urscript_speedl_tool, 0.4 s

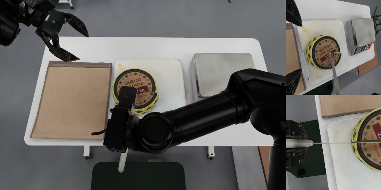R -49 681 96, 2 100 3, 99 -1 -15, 16. L -191 566 395, 63 76 -13, -20 0 -98, 94. Camera 866, 1 93 37, 100 -1 0

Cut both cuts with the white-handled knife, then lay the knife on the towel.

speedl(in_tool([-0.012, 0.004, 0.018, 0.03, 0.05, -0.08]), a=5) # right
rq_move(255) # right
speedl(in_tool([0.000, 0.000, 0.000, 0.00, 0.00, 0.00]), a=5) # left
rq_move(0) # left
